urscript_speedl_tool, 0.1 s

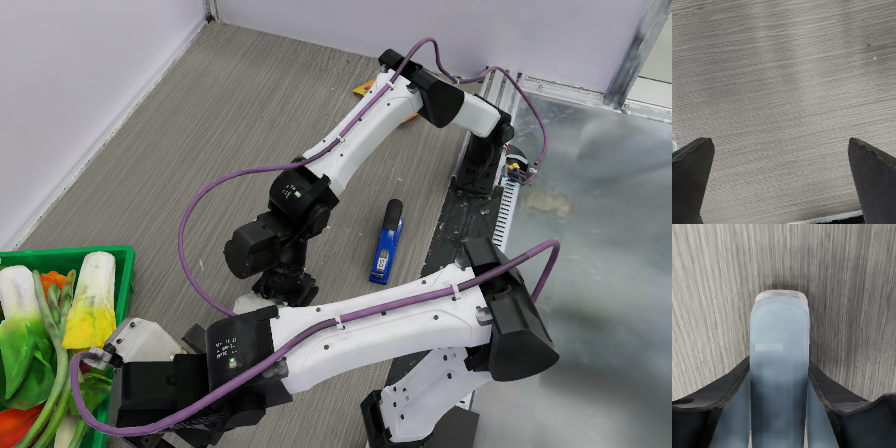R -77 848 449, -13 92 -38, -93 2 37, 29. L -167 701 233, -47 83 30, 50 -3 86, 86. Camera 868, 0 80 60, 100 0 0

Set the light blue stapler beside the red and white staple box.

speedl(in_tool([-0.026, 0.061, -0.016, -0.49, -0.01, 0.86]), a=5) # right
rq_move(255) # right
speedl(in_tool([0.000, 0.000, 0.000, 0.00, 0.00, 0.00]), a=5) # left
rq_move(0) # left
